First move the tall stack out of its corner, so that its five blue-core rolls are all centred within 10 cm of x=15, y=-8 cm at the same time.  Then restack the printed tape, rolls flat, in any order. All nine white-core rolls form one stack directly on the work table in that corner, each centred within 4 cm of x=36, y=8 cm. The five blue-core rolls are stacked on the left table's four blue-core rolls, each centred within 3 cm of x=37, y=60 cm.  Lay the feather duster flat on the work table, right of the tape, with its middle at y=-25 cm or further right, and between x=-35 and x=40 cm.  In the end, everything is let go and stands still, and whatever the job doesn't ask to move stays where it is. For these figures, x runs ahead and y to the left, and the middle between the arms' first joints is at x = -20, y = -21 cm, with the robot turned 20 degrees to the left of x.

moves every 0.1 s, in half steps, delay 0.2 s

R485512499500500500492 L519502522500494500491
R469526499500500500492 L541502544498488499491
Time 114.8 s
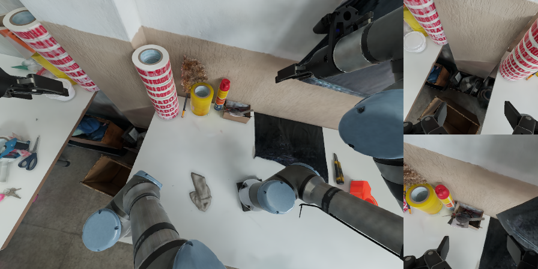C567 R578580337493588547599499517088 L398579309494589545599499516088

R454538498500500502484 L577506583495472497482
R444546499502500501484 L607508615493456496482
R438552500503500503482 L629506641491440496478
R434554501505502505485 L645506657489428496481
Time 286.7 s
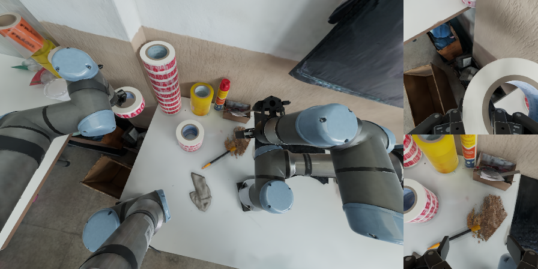C567 R554619301494594534599500516087 L406629332475594523568500573037

L275462573
L275462573500504500490
L275462573
L275462573500504500490
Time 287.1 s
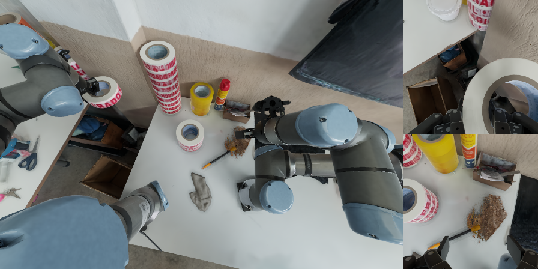C567 R554619301494594534599500516087 L380625341476594523569500572037

L277462572
L277462572500504500490
L282462579
L286464586
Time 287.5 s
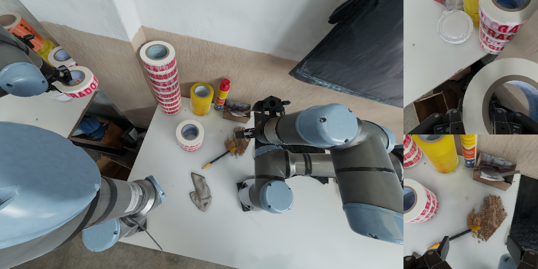C567 R554619301494594534599500516087 L353620349476594523570500571037

L312470609500504500490
L335478631
L380488645
L416494653
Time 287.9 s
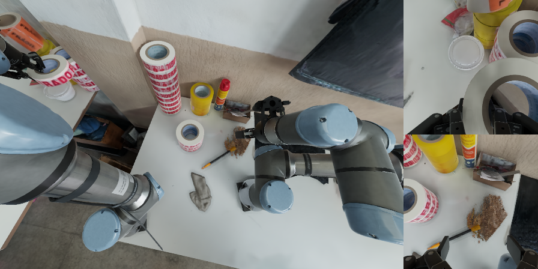C567 R554619301494594534599500516087 L328615360476594524571500571037

L456502646
L486504635
L505508620
L517510607
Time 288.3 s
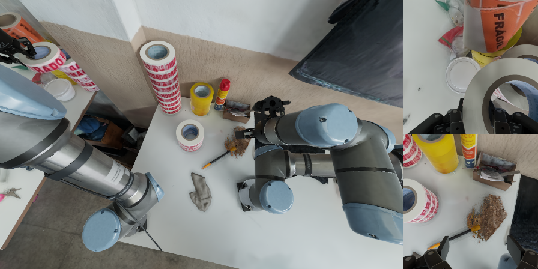C567 R554619301494594534599500516087 L316614377476594524572500570037

L520510596
L522510585
L516508562
L512506542
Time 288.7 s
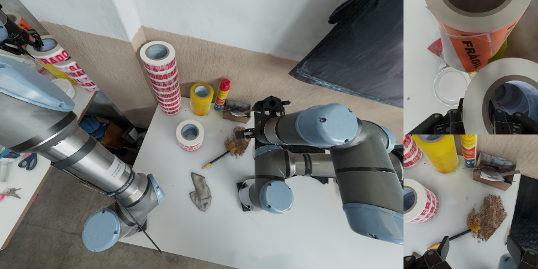C567 R554619301494594534599500516087 L317615390476594524572500570037

L508504525
L503502514
L502502508
L501502504
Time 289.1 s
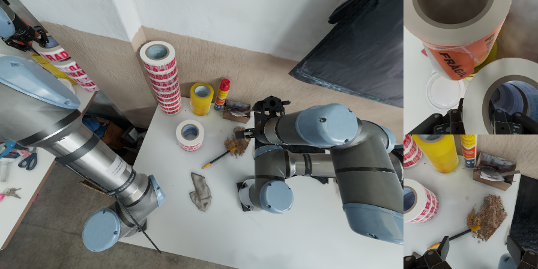C567 R554619301494594534599500516087 L318616396476594524572500570037

hold
hold
hold
hold
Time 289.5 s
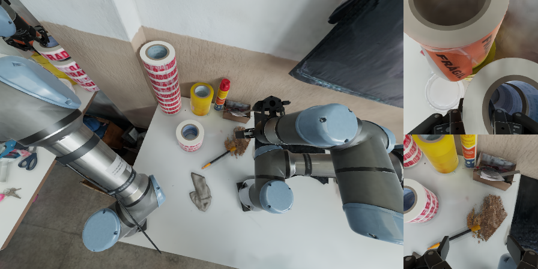C567 R554619301494594534599500516087 L318616397476594524572500570037

hold
L500512498
L498524499
L498530499
L498530499
L498526499
L498520499
L498514499500500500518
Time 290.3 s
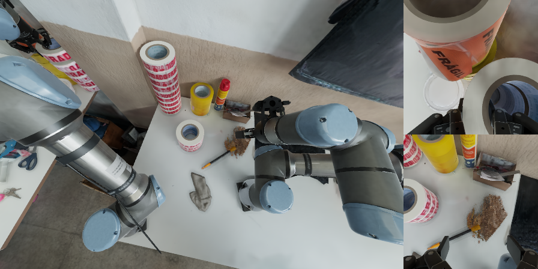C567 R554619301494594534599500516087 L318619397476594524572500570037

L498510500500500500518
L498506500500500500518
L498504500500500500518
L500476498500500500516
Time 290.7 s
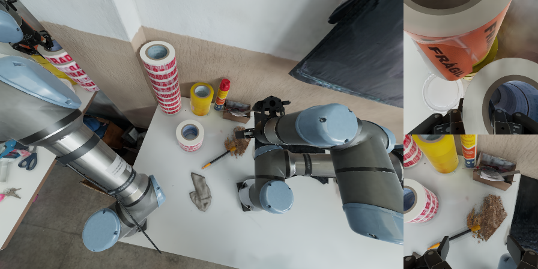C567 R554619301494594534599500516087 L318620397476594524572500570038

L500448498
L498426482
L498412466
L506422427
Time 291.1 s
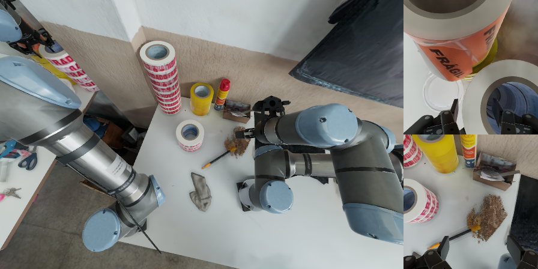C567 R554619301494594534599500516087 L318619397476594524572500570055

L514438394
L551470365
L582496348
L621516349
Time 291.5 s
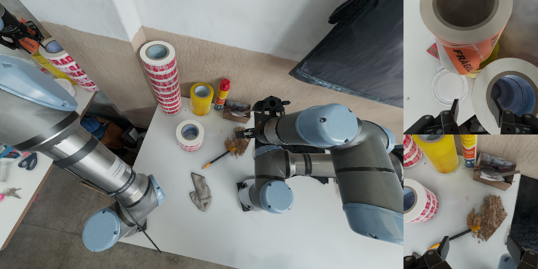C567 R554619301494594534599500516087 L319610390476594524572500570055

L651532354502498500500
L675540369
L692546382502496500500
L703548393
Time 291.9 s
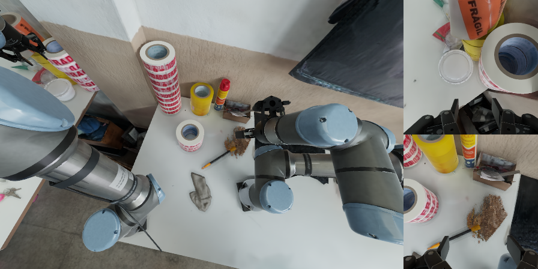C567 R554619301494594534599500516087 L331611372476594524571500570055

L707550401
L710550404500496500500
L711550408
L711550408
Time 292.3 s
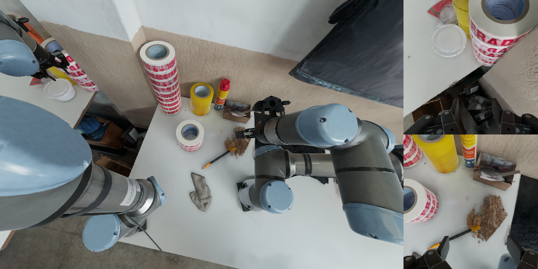C567 R554619301494594534599500516087 L355616360476594524570500571055

L711550410500496500500
L711550410
L711550410500496500500
L711550408
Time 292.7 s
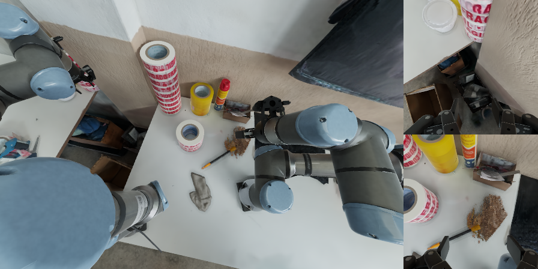C567 R554619301494594534599500516087 L380622349476594523569500572055

L711550408500496500500
L711550408
L709552409500496502500
L709552409
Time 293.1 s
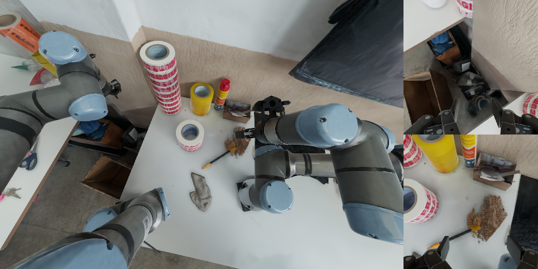C567 R554619301494594534599500516087 L406628338476594523568500573055

L709550409500496502500
L709550409
L709550409
L709550409500496500500
